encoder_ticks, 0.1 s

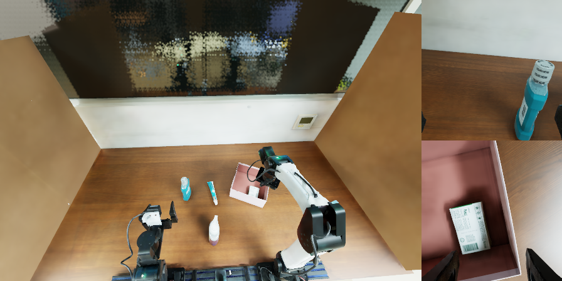R joints 5 94 79 -64 11 40, 342 -255 162, 22 -17 -96, -58 -82 2, 51. L joints 2 1 3 -8 2 -5, 240 250 191, 99 1 -10, 2 -99 12, 98. Camera -64 55 897, 70 -4 -71, -5 -100 1
2108,3117,2942,1325,2179,2501,51,2069,2055,2080,1957,2069,1988,98

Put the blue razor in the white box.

1983,3029,2823,1334,2198,2665,50,2069,2055,2080,1957,2069,1988,98
